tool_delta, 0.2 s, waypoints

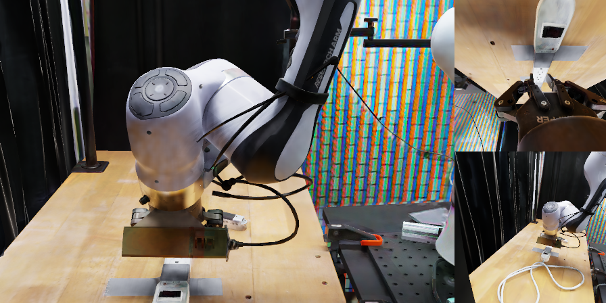R -75 406 680, -1 86 51, -100 -1 0, 39. Camera 468, 0 34 94, 100 0 0

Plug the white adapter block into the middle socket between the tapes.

R444506531501489499528
